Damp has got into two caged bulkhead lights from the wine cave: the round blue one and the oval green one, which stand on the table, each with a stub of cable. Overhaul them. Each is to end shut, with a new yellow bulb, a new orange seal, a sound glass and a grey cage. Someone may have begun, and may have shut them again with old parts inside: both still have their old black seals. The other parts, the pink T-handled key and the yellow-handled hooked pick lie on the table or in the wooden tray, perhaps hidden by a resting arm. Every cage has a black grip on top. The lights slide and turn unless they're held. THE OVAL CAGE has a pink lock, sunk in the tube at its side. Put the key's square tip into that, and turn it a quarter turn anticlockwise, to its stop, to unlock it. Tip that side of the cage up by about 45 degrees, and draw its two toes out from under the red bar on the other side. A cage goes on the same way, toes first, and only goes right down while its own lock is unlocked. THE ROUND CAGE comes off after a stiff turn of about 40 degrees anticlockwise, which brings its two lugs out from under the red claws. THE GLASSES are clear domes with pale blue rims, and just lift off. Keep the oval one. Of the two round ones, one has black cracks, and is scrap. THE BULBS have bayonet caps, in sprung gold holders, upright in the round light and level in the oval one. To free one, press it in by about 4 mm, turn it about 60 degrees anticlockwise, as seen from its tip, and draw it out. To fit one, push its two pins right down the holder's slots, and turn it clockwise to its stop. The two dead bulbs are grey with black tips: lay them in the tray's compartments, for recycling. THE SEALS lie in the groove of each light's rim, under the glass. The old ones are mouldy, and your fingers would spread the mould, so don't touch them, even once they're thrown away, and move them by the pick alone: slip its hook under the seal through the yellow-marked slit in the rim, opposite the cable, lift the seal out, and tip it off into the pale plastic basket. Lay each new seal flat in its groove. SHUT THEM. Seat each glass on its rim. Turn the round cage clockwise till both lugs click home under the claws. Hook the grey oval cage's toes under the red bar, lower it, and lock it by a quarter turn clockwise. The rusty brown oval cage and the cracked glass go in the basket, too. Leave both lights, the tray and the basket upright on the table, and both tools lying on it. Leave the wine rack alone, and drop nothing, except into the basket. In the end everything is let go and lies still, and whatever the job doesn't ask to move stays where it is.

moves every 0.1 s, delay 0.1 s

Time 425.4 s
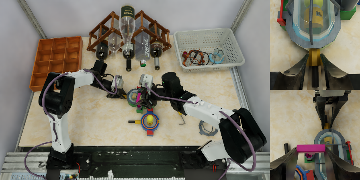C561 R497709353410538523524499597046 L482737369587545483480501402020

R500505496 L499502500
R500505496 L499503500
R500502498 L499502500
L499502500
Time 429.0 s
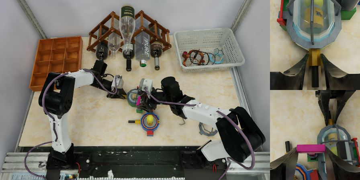C561 R497715351411539523525500597046 L482737369587545483480501402020

L499502500
L499502500
L499502500
L499502500
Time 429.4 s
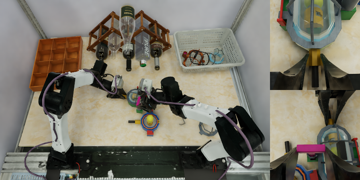C561 R497715351411539523525500597046 L482737369587545483480501402020

R500499500500507501490 L499502500
R500499500499515501490 L499502500
R501499502499523501490 L499503500
R501499502499527501490 L499502500
R502499504498529501490 L499502500
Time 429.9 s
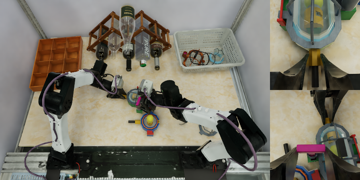C561 R497715351414538534537499593046 L482737369587545483480501402020

R502499504498530502490 L499503500
R502499505497531502490 L499502500
R503499505498532502490 L499502500
R503499504498532503490 L499502500
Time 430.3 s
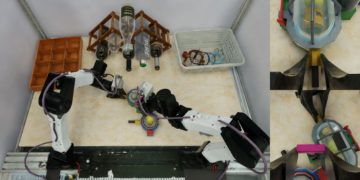C561 R497715352426538555559498581046 L482737369587545483480501402020

R504499504498532503490 L499502500
R505500504498532504490 L499502500
R505499505497531504490 L499502500
R505499505497531504490 L499502500
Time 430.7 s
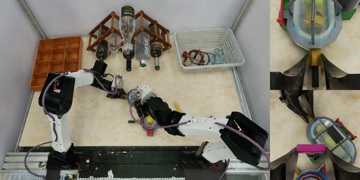C561 R497715352443537574579498562046 L482737369587545483480501402020

R504499505497531503490 L499502500
R504499504497532503490 L499502500
R505499503498532502490 L499502500
R505499503498532503490 L499502500
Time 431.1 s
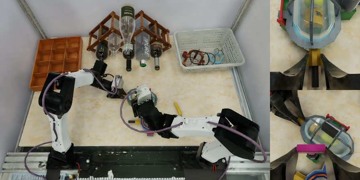C561 R497715352465537586592499538046 L482737369587545483480501402020

R506499502498531503490 L499502500
R506498501499531503490 L499502500
R506498500499531503490 L499503500
R506498499499531503490 L499502500
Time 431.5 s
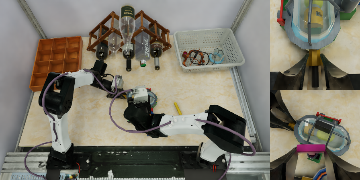C561 R498715353489537592599499512046 L482737369587545483480501402020

R506498498500531503490 L499502500
R507498498500531504490 L499502500
R507498498501530505490 L499502500
R508498497502530506490 L499502500
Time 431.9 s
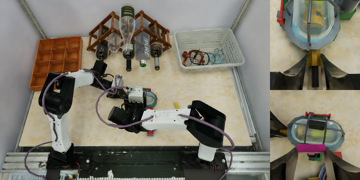C561 R498715354516538591599496484046 L482737369587545483480501402020

R508498496503531507490 L499502500
R507497496504523507490 L499502500
R507497496504516508490 L499503500
R506497497504510508490 L499502500
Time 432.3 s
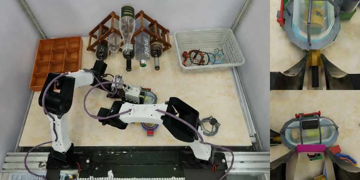C561 R498715353537538585592496461046 L482737369587545483480501402020

R504497498503506505490 L499502500
R502497499502503503490 L499503500
R500497499 L499502500
R500497499 L499502500
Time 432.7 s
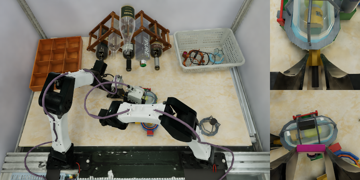C561 R499715353540538584590503456046 L482737369587545483480501402020

R500497500 L499502500
R500497500 L499502500
R499497500 L499502500
R499497500 L499502500
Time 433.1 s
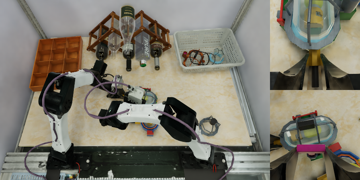C561 R499715353540538583589504455046 L482737369587545483480501402020

R499497500 L499503500
R499498500 L499503500
R499498500 L499503500
R499498500 L499502500
R499498500 L499502500
R499498500 L499503500
R499498500 L499502500
L499502500
L499502500
L499502500
L499503500
L499502500
L499502500
R501499500500494499490 L499502500
R503500500499488498490 L499502500
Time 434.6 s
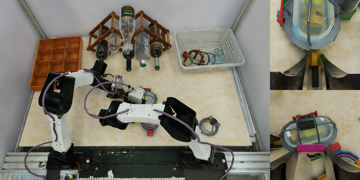C561 R499715353540538583589503455046 L482737369587545483480501402020

R505500499499483498490 L499502500
R506500499499480498490 L499502500
R503501501499485497490 L499502500
R500501503499490496490 L499502500
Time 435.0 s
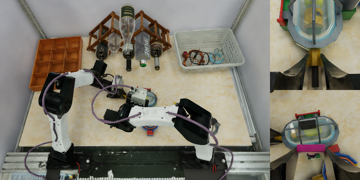C561 R501715352528538588595506468045 L482737369587545483480501402020

R500495503498494495490 L499502500
R504493501498497495490 L499502500
R506487501499499497490 L499502500
R506481500 L499502500
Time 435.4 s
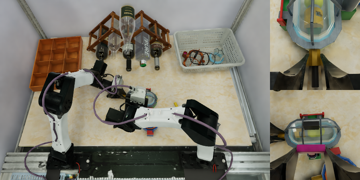C561 R499714352523538590596503474045 L482737369587545483480501402020

R506481500 L499503500
R508485500 L499502500
R511492499499499497490 L499502500
R512497499498500496490 L499502500
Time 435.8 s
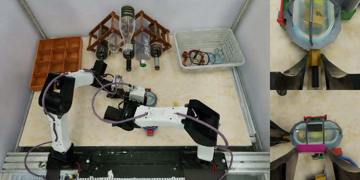C561 R498710353522538590596506474046 L482737369587545483480501402020

R512498499498500495490 L499502500
R512499499498500495490 L499502500
R511499500499500495490 L499502500
R509499501499500496490 L499502500
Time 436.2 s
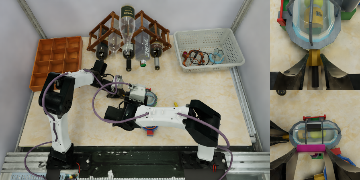C561 R498709352522538590597505475046 L482737369587545483480501402020

R507501501499500497490 L499502500
R506504500 L499503500
R504505500 L499502500
R503504500 L499502500
